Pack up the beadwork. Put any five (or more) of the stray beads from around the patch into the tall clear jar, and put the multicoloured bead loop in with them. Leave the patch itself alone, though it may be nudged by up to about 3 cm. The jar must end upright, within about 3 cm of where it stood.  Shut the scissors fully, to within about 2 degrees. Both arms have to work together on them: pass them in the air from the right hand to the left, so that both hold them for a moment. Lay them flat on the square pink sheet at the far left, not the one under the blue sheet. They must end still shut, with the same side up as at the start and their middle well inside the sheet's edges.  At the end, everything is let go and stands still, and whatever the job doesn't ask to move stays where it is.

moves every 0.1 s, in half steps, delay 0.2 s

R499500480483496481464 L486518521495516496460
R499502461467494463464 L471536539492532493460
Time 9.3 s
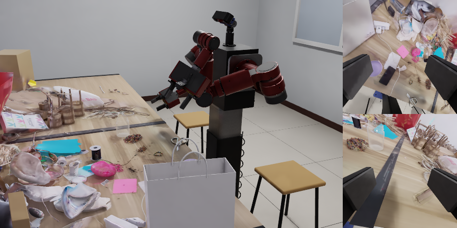C520 R472690801413538468456469584078e594657849 L502615589445581481429466561077e537621625

R497496442459488454481 L464552553491542490476
R496496435452488445495e278450669 L460562564489550490494
R494494434456488444500 L465564568489552490500
R497502437457490436500e279404591 L472564566491552490500
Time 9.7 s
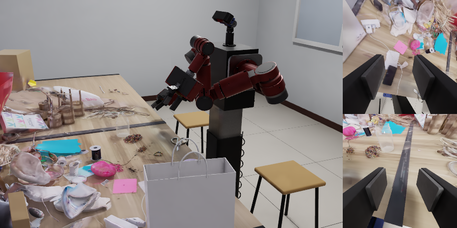C520 R472691791429552452450511586044e573656869 L495623598445583490446474580039e538627629

R496502441461496431500e331432533 L478564568492552493500
R494496439466502435500 L483564570493552495500
R505494427471512432500 L490566571494552498500
R508496424477518432500 L494566570496552499500
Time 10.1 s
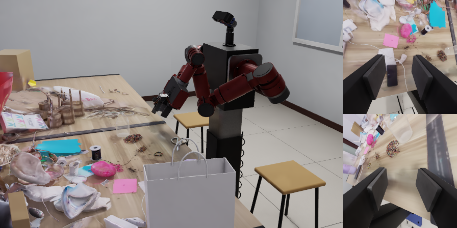C520 R474693776462561430467562572042e533643885 L489637613449586505482483597038e541637634

R520496416484522433500 L500566572498552499500
R528500415493528430500 L506564572497552501500
R541500409500536434500e464596394 L512564572501554504500
R547504409510542438500e470598370 L518566574502554507500e538558494
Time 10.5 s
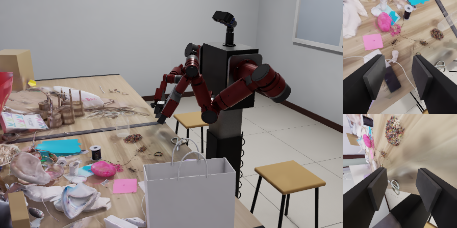C520 R478694760484566426519575563042e516650874 L488651628454586522522487597038e546647637

R557504406516548444500 L524566575504550508500e543560492
R558504408524550451500 L530568570504550508500
R563502408524552456500 L529564572507548511500
R562502410527556461500e511536309 L531564573508548513500
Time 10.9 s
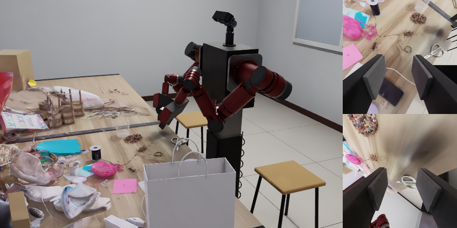C520 R488697743493579440572546552042e509667846 L492664645462582541560488579038e554658638

R566504411527560465500e537522307 L534566572509548516500
R572504407527562467500 L534564572510546519500e559550489
R560504422524552475500 L529556561509538516500e552542487
R551502435521544482500 L527552548508530513500
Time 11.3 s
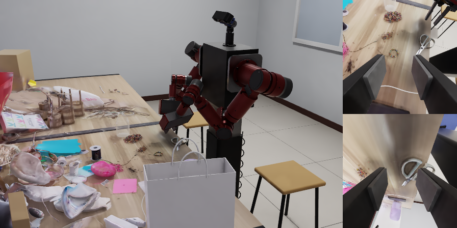C520 R501700726495593463598512516042e510673808 L498677662470575560586494550038e565668639

R527502465512524491500 L514528526504516508500
R509496486e515498482 L505508504
Re508502494
hold
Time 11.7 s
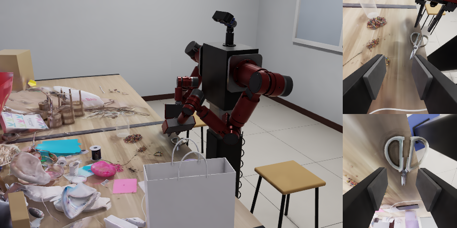C520 R509701715497597475600501490042e516670788 L502685670476570568594500534038e572674637

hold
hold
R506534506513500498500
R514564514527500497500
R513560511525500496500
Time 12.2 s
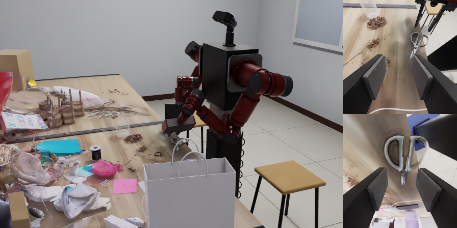C520 R509704716498598480600500490042e517669787 L502685670476570568594500534038e572673637

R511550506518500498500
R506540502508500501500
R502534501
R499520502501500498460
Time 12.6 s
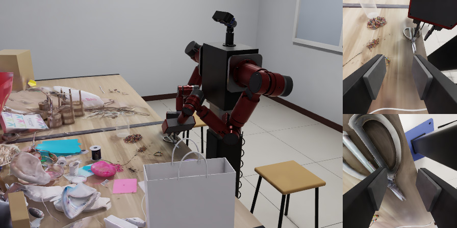C520 R511714717499600493600500490042e518669784 L502685670476570568594500534038e572673637

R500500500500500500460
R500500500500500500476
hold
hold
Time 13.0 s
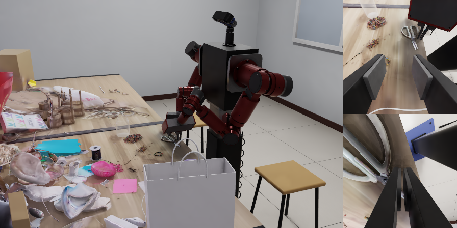C520 R511715717499600493600501490002e519669784 L502685670476570568594500534038e572673637

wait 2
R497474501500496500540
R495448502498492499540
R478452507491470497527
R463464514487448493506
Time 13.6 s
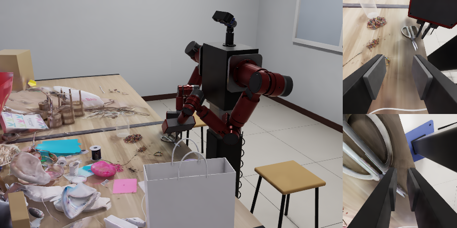C520 R511711718499600493600500492024e517668785 L502685670476570568594500534038e572673637

R452474521487444495500
R451478523484442498500e460498541
R458484521485452499500e470500536
R469488516486462497500
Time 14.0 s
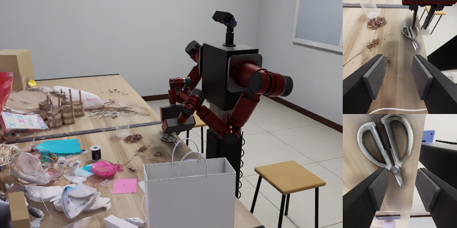C520 R504704721508598484595498532041e508666790 L502685670476570568594500534038e572673637

R480492510494482500500
R492498504
hold
hold
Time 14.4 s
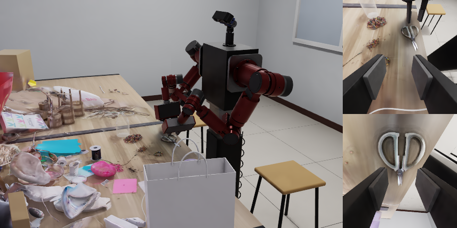C520 R498701724513597480585500552041e503666795 L502685670476570568594500534038e572673637

hold
R495530509511502506500
R490560517522502514500
R493558514519502511500
R495548509514502507500
R498540506507500505500
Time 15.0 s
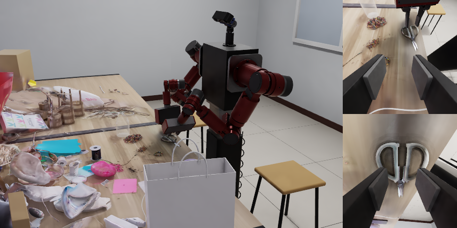C520 R497711726505599490586500551041e505666794 L502685670476570568594500534038e572673637

R501534503
R501520503500500500460
R499504502502500501460
R500500500500500500476
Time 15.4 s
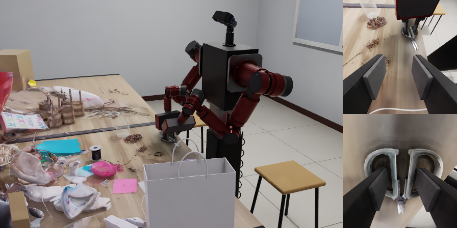C520 R496717727503600493586501551032e506667794 L502685670476570568594500534038e572673637

R500500500500500500478
R499500502501500498478
R500500500500500500478
Re510504497 L493514519
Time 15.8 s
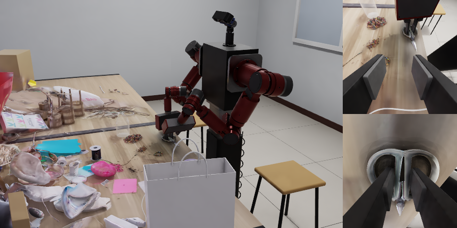C520 R496717727504600493586500551023e506667794 L502685670476570568594500534038e572674638

L487528538
L488534545
L488534545
R498472495500502500490 L495518526e506506494
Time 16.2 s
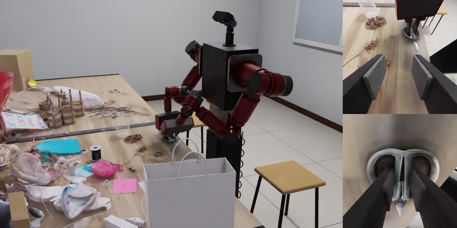C520 R496718727503600493586500551023e507667794 L500688675475570567594501534037e573674639

R498446489 L500504506e502504484
R492446452500508500490
R487454423500514500490
R487456411497514501490
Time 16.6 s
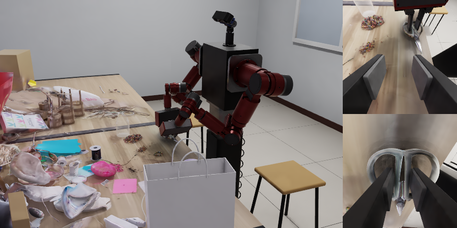C520 R496711724504600494587500549023e506664790 L498692679476570568594500533037e574675639

R487460406497514501490
R489462413500514500490
R488464419500514500490
R495478454499506502490 Le502502488
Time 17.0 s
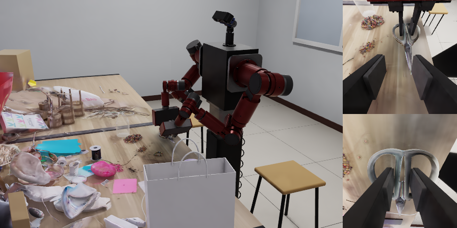C520 R492702704503600493593499537023e505651773 L498692679476570568594500533037e574675639

R501492490 Le501502490
hold
hold
hold
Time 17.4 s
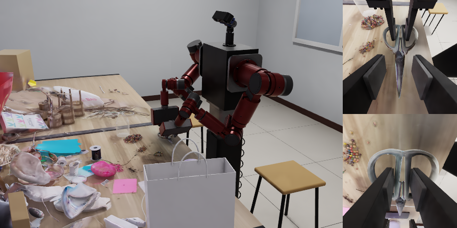C520 R492699698502600493594500534023e506645766 L498692679476570567594500534037e574675638

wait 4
L497516516500502500500
L493532531500504500500
L494532530
L494526523
L497514514501502498476
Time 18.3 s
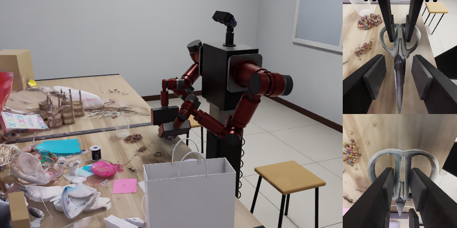C520 R492699698502600493594500534023e506645766 L497696683477570568595500532037e574675639

L501504504501502498476
L500500500500500500491
L500500500499500502493
L500500500499500502493
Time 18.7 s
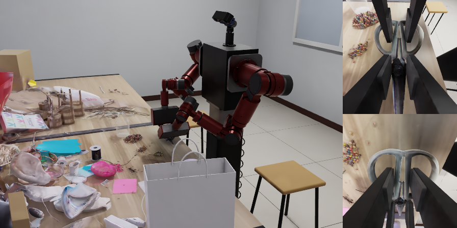C520 R492699698502600493594500534023e506645766 L497698686478570568595499531020e574675640

L500500500500500500493
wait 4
R500500500500500500516
R500500500500500500516
R500500500500500500509
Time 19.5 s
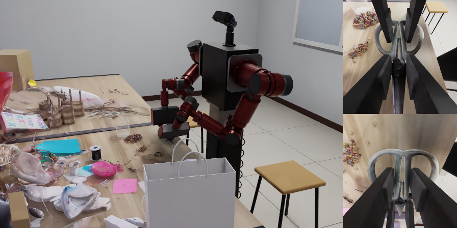C520 R492699698502600493594500534026e506645766 L497698686477570568595500532020e575675640

hold
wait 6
R498472499
R498444499
R481456500499524502472 L505498463
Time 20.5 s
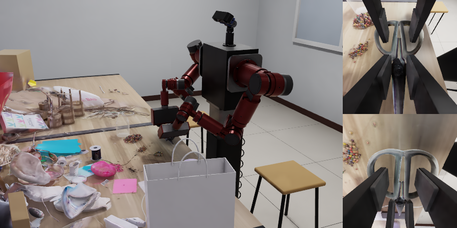C520 R492698698502600493594500534038e506644766 L497698686477570568595500532020e575675639

R465476502497544503472 L511496427
R460492505497550503488 L501498403494486494490
R456502505497556503500 L489500388489474490490
R455522507495558502500 L474500395486460486504
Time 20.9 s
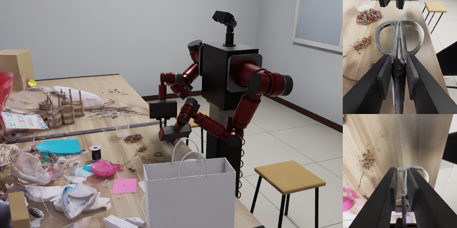C520 R487691699499600492599502512013e504642766 L498698675477570567594499534020e575676635

R455538507493556502500 L461504401481448483500
R456558510494556500500 L457502412483444488490
R456574510494556500500 L455502418486442491490
R461574509494552500500 L459504419487442493504
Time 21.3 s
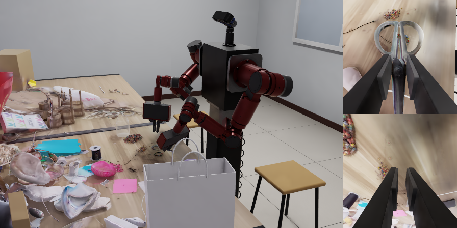C520 R477696699493599488595503468011e504645768 L492699652466581548577494564020e573675631

R465568509494546498500 L457502419488442498500
R483538507496524499500 L459502419493442502490
R499510504 L459502419494440506504
L459504419496440511500
